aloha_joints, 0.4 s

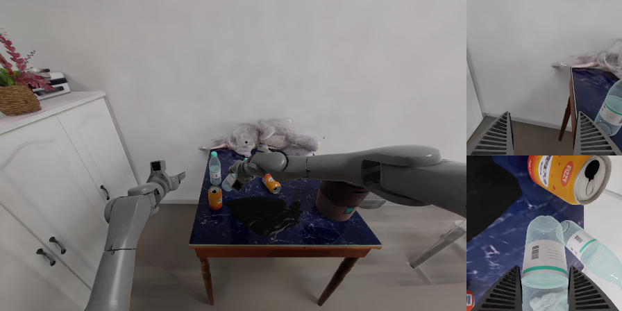R joints 25 -27 -103 -84 -39 -16 40, 730 17 135, 67 23 -71, 25 83 50, 68. L joints 49 4 -8 -116 -13 54 7, 685 314 171, 88 9 -46, 14 -99 9, 92. Base. Camera 48 28 696, 84 0 -54, 0 -100 0
[0.857, 0.062, -0.140, -2.022, -0.228, 0.950, 0.122, 0.76, 0.431, -0.473, -1.790, -1.468, -0.676, -0.279, 0.695, 0.57, 0.000, 0.000, 0.000]

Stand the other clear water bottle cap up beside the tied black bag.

[0.857, 0.062, -0.140, -2.022, -0.228, 0.950, 0.122, 0.77, 0.547, -0.174, -1.965, -1.180, -0.849, 0.002, 0.749, 0.53, 0.000, 0.000, 0.000]
